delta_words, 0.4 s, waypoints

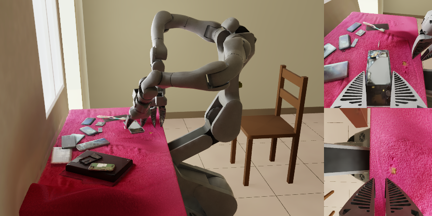R -24 770 1839, 0 100 0, -99 0 -14, 27. L -141 713 1695, -24 78 57, 93 2 36, 70. Camera 808, 0 34 94, 100 0 0

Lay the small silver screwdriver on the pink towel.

R left 159 up 2 away 40 ccw 5 open 1 L right 0 close 41
